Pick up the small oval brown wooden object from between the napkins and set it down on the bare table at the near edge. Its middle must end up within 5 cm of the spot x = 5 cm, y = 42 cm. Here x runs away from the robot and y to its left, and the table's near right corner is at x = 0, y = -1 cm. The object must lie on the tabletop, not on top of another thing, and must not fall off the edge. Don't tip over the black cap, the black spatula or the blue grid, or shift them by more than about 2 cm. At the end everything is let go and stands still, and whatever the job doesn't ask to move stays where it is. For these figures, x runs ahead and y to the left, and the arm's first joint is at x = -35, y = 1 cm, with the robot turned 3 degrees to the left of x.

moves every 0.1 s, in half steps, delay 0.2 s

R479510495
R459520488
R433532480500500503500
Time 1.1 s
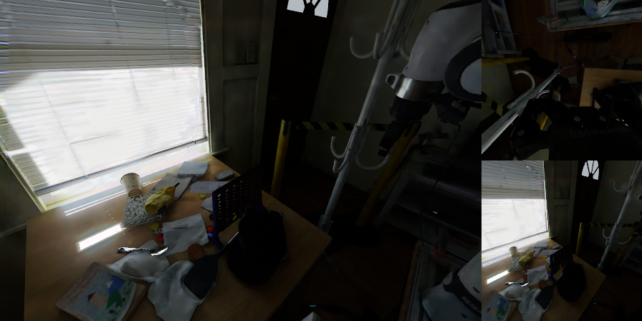C531 R614568379515597518428523434088e679503272

R412540475
R411542473500500506500
R409544472
R409544472497500506500
R406546472497500506500
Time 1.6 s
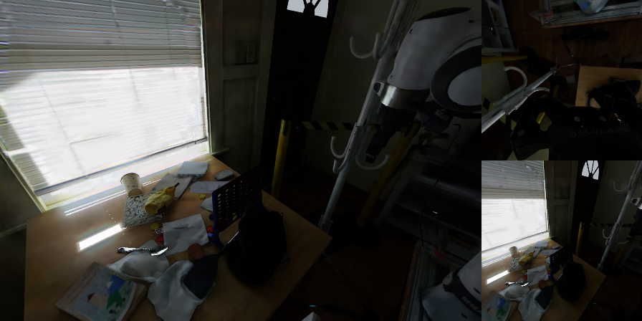C531 R603572375514597518429523434088e676501275

R426536478
R425536477
R419534477500502506500
R408534470498502507500
R422526477
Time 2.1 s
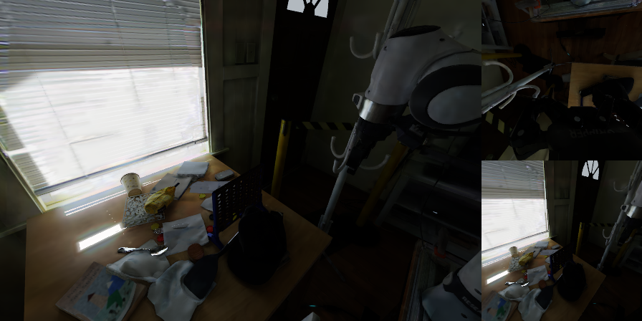C531 R590580371513598518429521433088e671497281

R419528477
R413528476498500504500
R404532472
R418528475497500506500
R418530475497502506500
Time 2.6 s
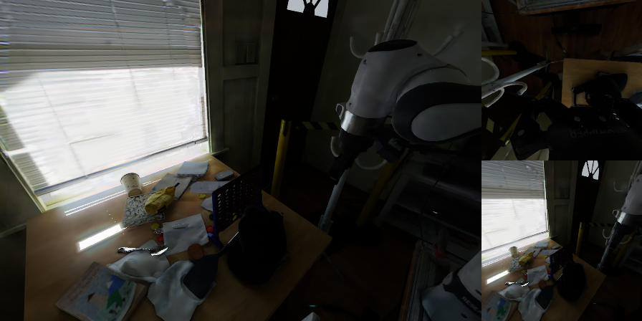C531 R577586366511598518429520432088e666495286

R415530475497502506500
R406534472497502506500
R419528474496502504500
R416530474496502504500
R412530475496502504500
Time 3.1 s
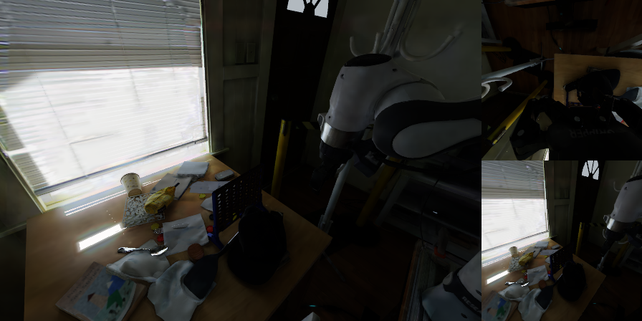C531 R564592362509598518429519432088e658492292

R404534472497502506500
R419528477
R417532478
R416532482500500503500
R406536480
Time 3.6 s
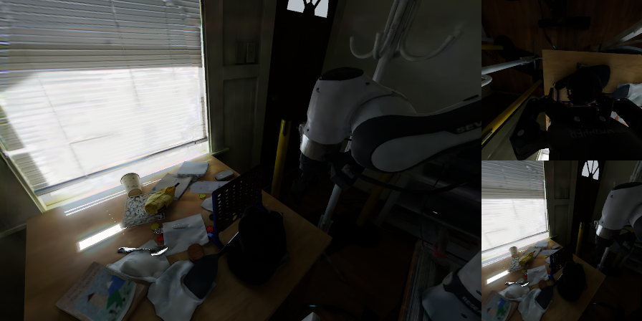C531 R551598356507599516429516432088e649491299

R420530484
R417532484500500503484
R413534485500500503484
R405538482501500504487
R420532484
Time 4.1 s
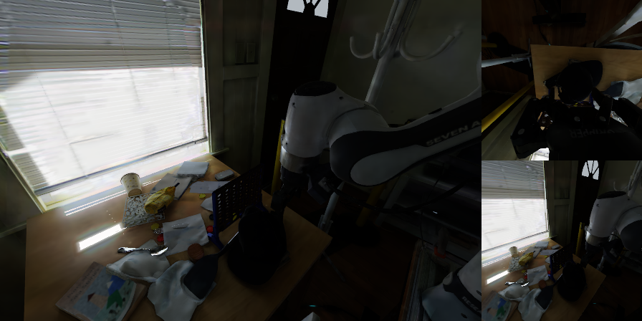C531 R538604352506599515429515431081e639492307

R416534482
R413536482498500504500
R405538482
R419534485
R416538485
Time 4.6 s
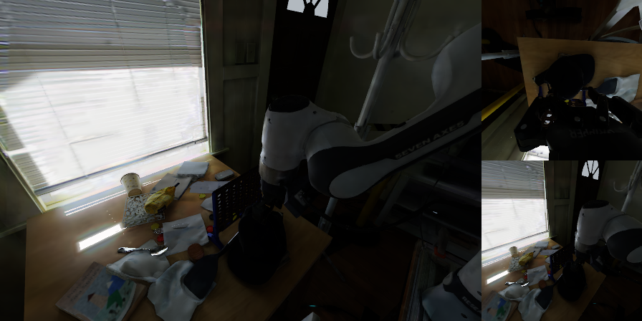C531 R525610349504599515429514430072e629495316

R411540486500500503500
R403542483
R418536488
R417538489500502503500
R414542492500502503500
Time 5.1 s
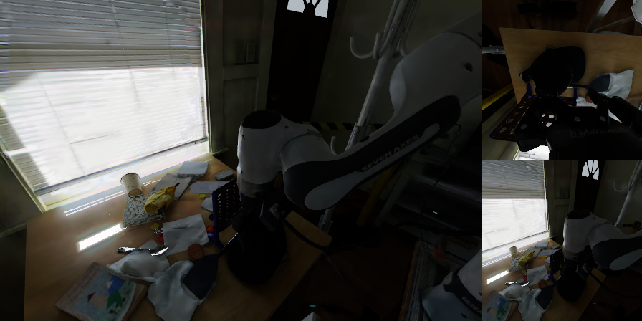C531 R511617345503599514430512430072e618501323

R407544493
R421538497503502503500
R419544498501500501500
R418546502
R411550503501502501500
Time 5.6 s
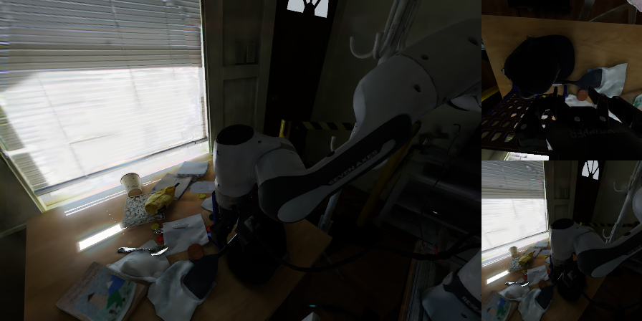C531 R498624342500599513430509429072e607509328

R425542504
R425548507503502500500
R423550511
R416554515
R431544514
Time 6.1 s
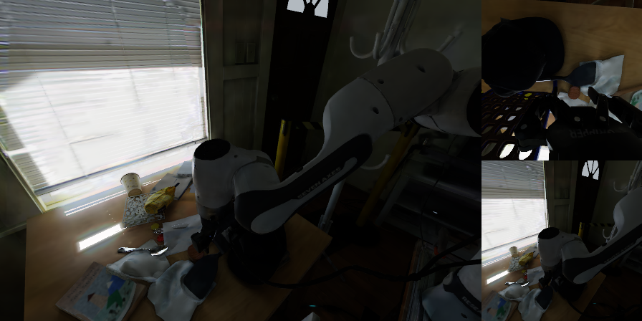C531 R485632341498599512430507429072e597519330

R434548520504502499500
R441546524
R445544529
R458536525
R464530525
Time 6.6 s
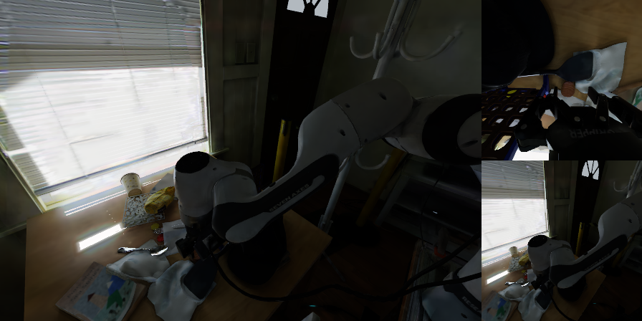C531 R474641342497599511430506429072e588531331

R471526524
R476522524506496497500
R481518523506496497500
R484516521504496496500
R486512518504498496500
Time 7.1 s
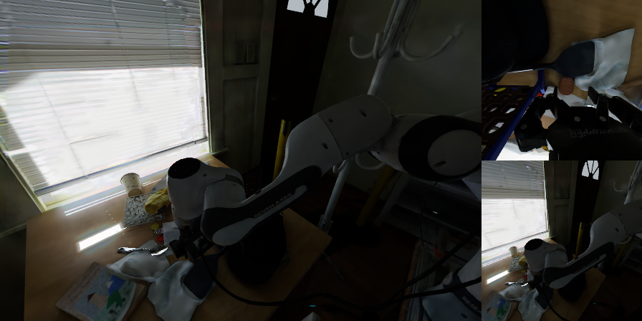C531 R468646345496599511429506430072e583539332

R489512518504498496500
R491512519504498496500
R492514518504498496500
R494510517504496496500
R497508511504496496500
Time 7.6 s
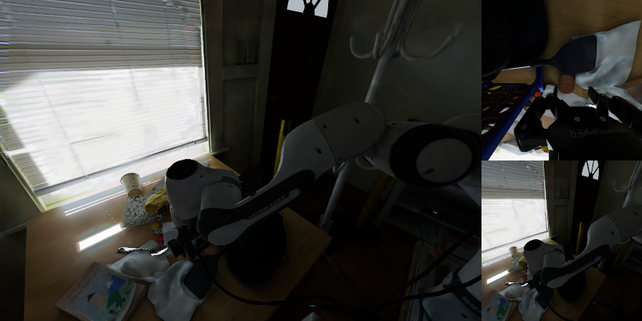C531 R466648347496599511429505430072e582543332

R498504510504496496500
R500502508504498496500
R501500507504498496500
R501500507504498496500
R500500506
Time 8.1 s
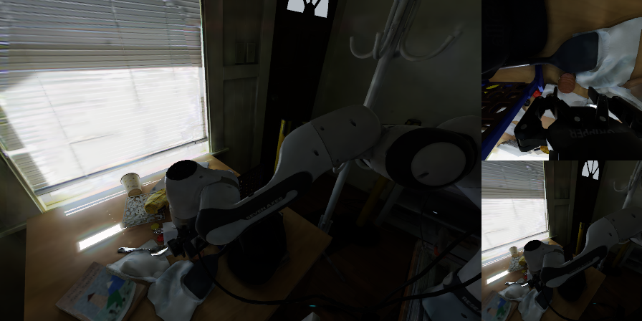C531 R466649348496599511429505430072e581544332

hold
hold
hold
hold
hold
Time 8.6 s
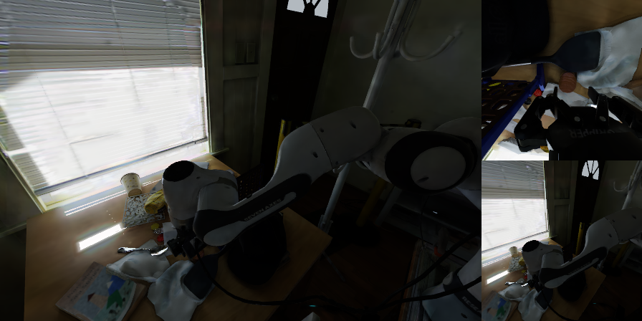C531 R466649349498599513430508429072e581545331

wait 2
R503512506
R502524511
R502542514500502500500
R499556514501504501500
R495560510
R491558505
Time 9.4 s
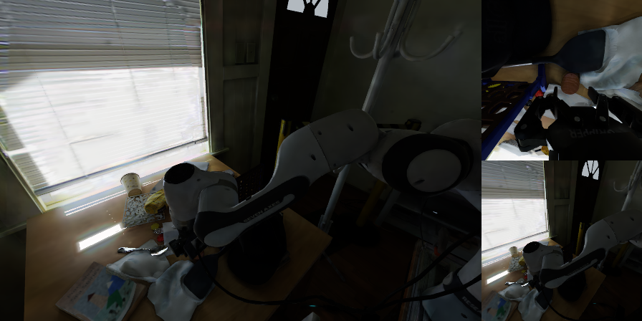C531 R467653351499599514430509429072e580547332

R487546501
R486536499501504504500
R485524498501504504500
R485514498500504506500
R487508498500504506500
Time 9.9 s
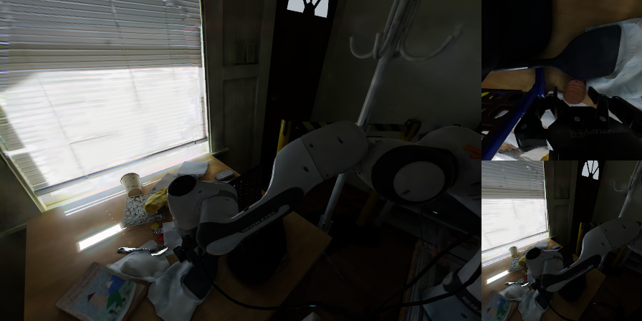C531 R468662352501599514430510429072e579552332

R489504500500504506500
R489502500500504506500
R490502498500504506500
R490502498500504506460
R493504498501504504460
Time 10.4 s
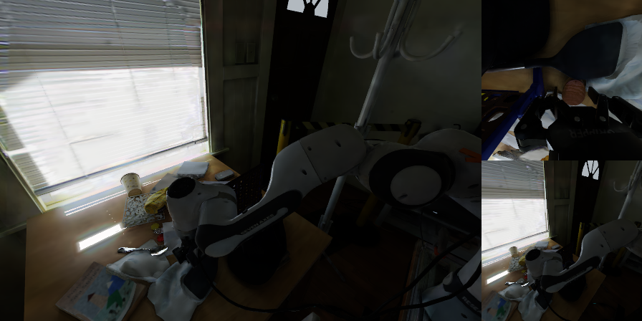C531 R467663352500599514430510430072e578553332

R496504498500502503460
R499502499501502501460
R499500499500500500460
R501500499500500500460
R501502499500500500460
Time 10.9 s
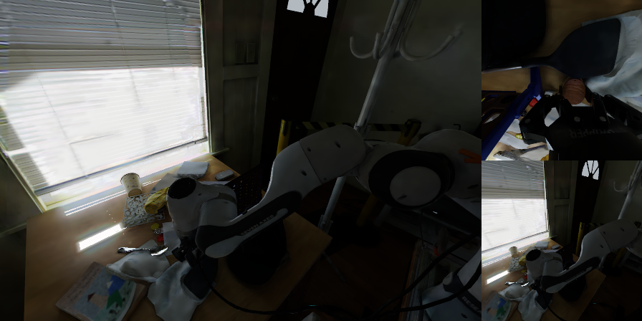C531 R466663352499599514428509431052e578554332

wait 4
R497498503
R491494505
R490482507
R490472507
R490458507
R494446505
R500434503
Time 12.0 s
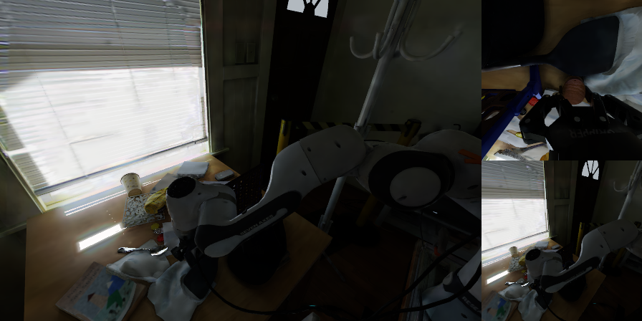C531 R465662352498599514428508431052e578554331

R506424500
R511428498497498494490
R514436495497498494490
R517454492496498493490
R520468490495498491490
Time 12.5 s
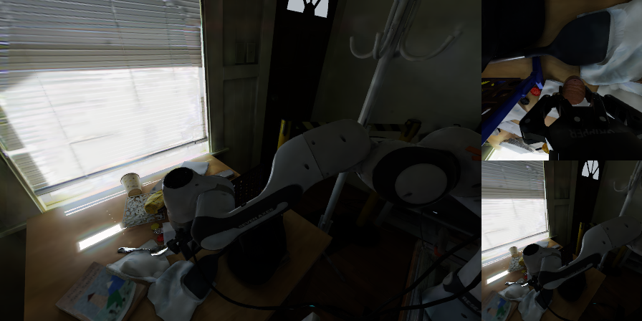C531 R462654354495599516428508432052e578552331

R520478490495498491490
R520480490493498493490
R519480491493498493490
R519480491493498493490
R515480492495498494490
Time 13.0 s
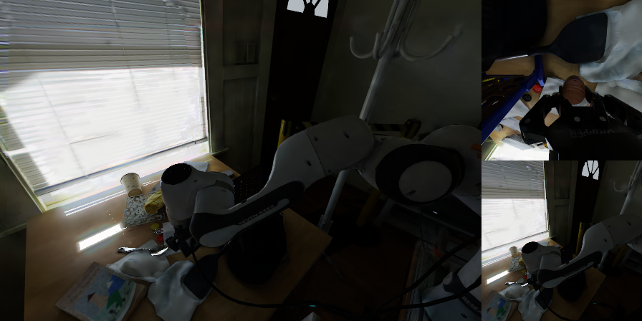C531 R462652354496599517428509432052e579550331

R512484495
R507492499
R506500500
R506506500
R504506502
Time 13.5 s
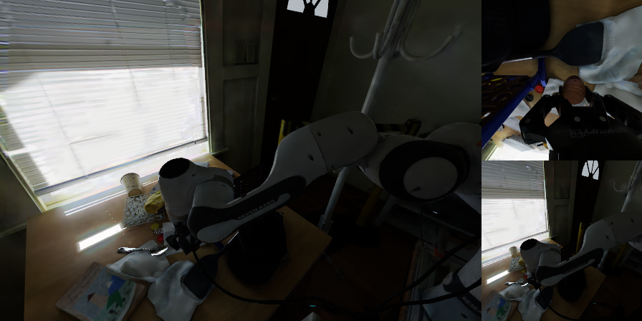C531 R464649353499599515428509431052e579548330

R501504499
hold
hold
hold
hold
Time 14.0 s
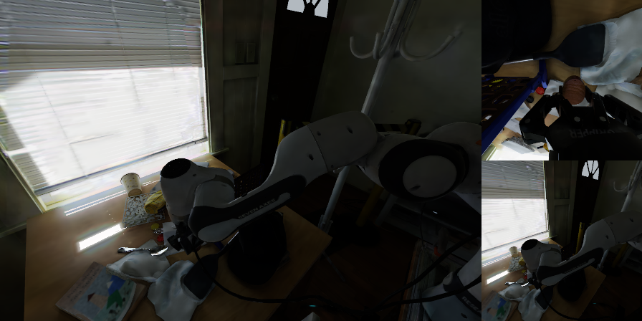C531 R465649353499599514428509431052e579548331

hold
hold
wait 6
R513498491501506501490
R525496477500510500490
R549492458500518500490
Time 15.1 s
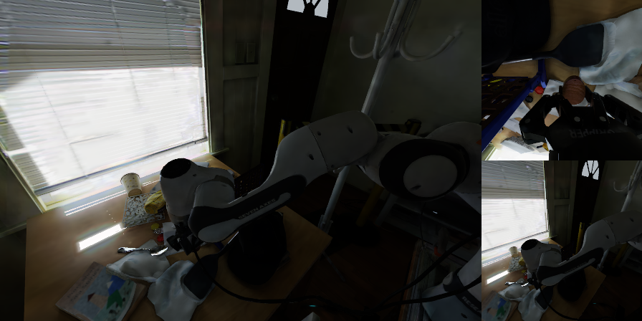C531 R464649352499599514428509431052e580547331

R566486445501522499490
R563486450501520499490
R572484448501522499490
R576484444501522499490
R582486438501524499490
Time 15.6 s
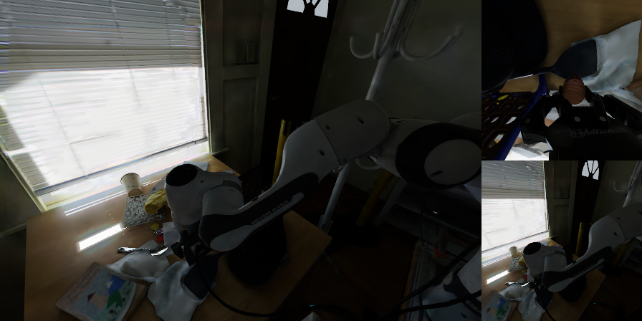C531 R471649345500599513422508438052e583539330

R585488433501524499490
R585488430501526501490
R585488430501526501490
R584492431501526501490
R582496433503526500490
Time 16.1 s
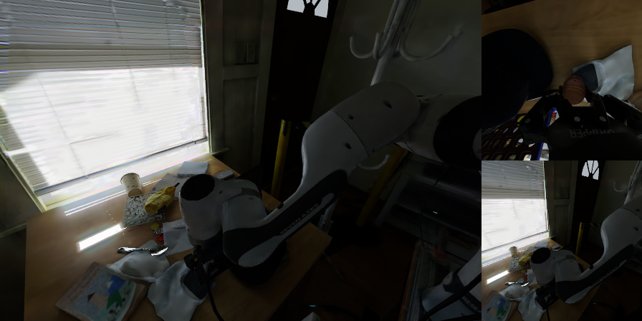C531 R484648333502599513415509449052e588527327

R573498438503524500490
R569506439503526503490
R565514441503528503490
R549512453503524503490
R537520458501522501490
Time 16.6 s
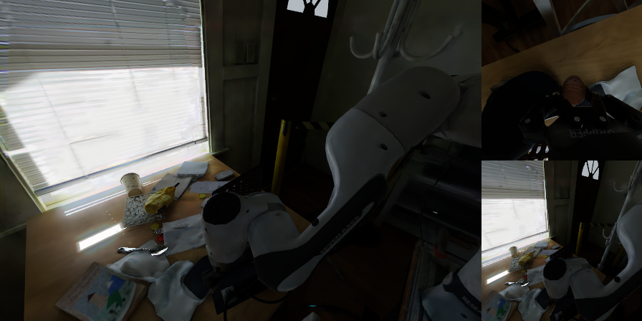C531 R500650322505599513408510463052e594519322

R526522466500520503490
R515522470500518503490
R507524475501516504490
R500522479501514504490
R494520481501510504490
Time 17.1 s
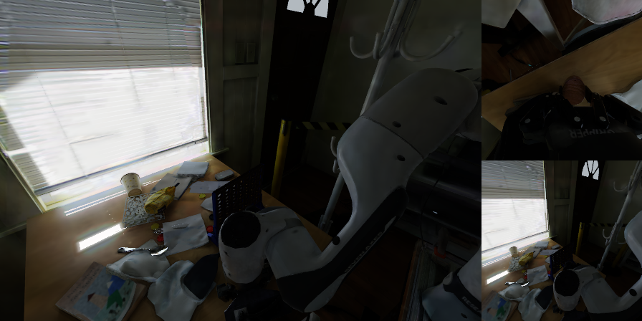C531 R509656316507599513404510475052e595516319

R488518484501508501490
R484518485
R479520486
R477524486
R475522488
